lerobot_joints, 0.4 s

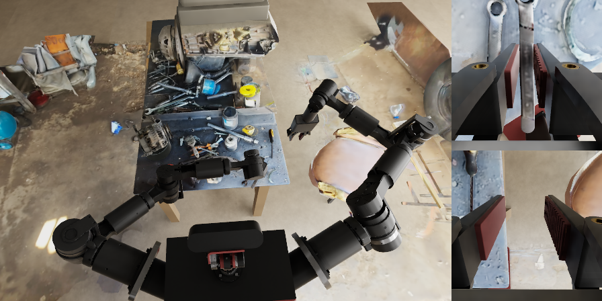R joints -45 29 63 -99 75 94 48, 544 -367 130, 21 -1 -98, 0 -100 1, 39. L joints 2 115 -20 -37 -62 72 -53, 411 -180 31, 22 -19 -96, -56 -83 4, 14. Camera -162 -6 1271, 50 -1 -87, -7 -100 -2
{"right_j1.pos": -45.3, "right_j2.pos": 28.5, "right_j3.pos": 63.3, "right_j4.pos": -99.3, "right_j5.pos": 74.7, "right_j6.pos": 93.7, "right_j7.pos": 48.5, "right_grip.pos": 45, "left_j1.pos": 2.4, "left_j2.pos": 115.3, "left_j3.pos": -19.6, "left_j4.pos": -37.1, "left_j5.pos": -62.1, "left_j6.pos": 72.2, "left_j7.pos": -52.9, "left_grip.pos": 16}

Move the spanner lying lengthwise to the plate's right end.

{"right_j1.pos": -45.3, "right_j2.pos": 28.5, "right_j3.pos": 63.3, "right_j4.pos": -99.3, "right_j5.pos": 74.7, "right_j6.pos": 93.7, "right_j7.pos": 48.5, "right_grip.pos": 47, "left_j1.pos": 2.2, "left_j2.pos": 114.9, "left_j3.pos": -15.3, "left_j4.pos": -36.6, "left_j5.pos": -65.5, "left_j6.pos": 69.4, "left_j7.pos": -53.2, "left_grip.pos": 34}
